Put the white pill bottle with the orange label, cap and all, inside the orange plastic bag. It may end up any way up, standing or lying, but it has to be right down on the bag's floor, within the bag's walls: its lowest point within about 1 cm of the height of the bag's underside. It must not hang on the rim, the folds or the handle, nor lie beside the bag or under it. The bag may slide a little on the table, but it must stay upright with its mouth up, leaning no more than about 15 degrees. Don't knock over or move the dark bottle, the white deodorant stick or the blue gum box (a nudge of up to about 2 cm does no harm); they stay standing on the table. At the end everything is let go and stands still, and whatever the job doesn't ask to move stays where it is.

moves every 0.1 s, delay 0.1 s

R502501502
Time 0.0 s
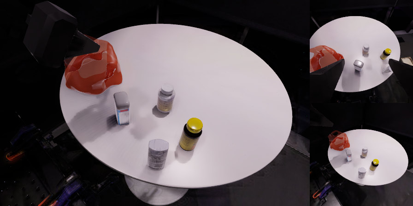C549 R472540317558563552567499426086

R509505506499500501500
R517510513498500503500
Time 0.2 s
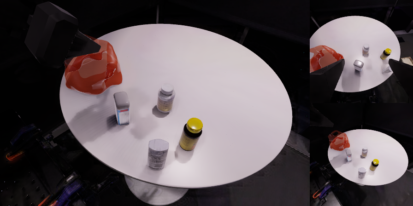C549 R473541317558563552567499426086

R525515520497501504500
R532522525496502505500
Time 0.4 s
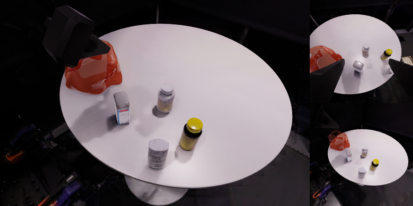C549 R477543320557565550567499426086

R537530528495501505500
R540536529496501506500
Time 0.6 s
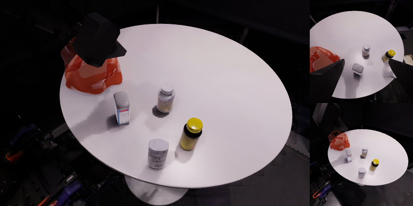C549 R483548326554569548567499426086

R541542529496501506500
R540548527495502506500
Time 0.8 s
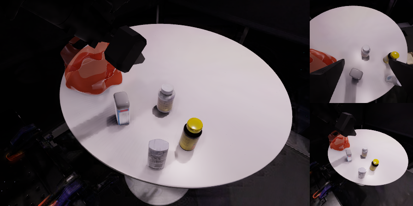C549 R492556331552572545566499425086

R538552525495502506500
R534552521496501506500
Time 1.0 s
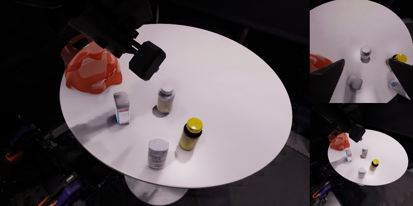C549 R499566336549576542565500424086

R529550517497501505500
R523544513497501504500
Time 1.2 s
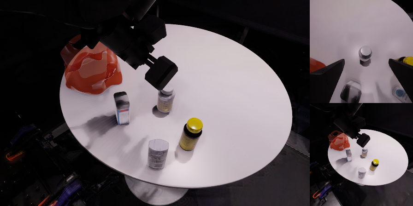C549 R506577340547579539564500424086

R516535509497501503500
R510520505
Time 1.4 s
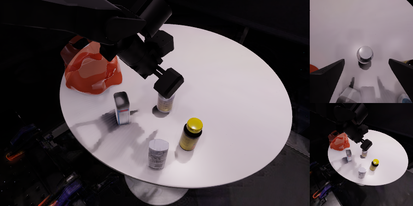C549 R510585342545581537564500423086

R504508502
hold
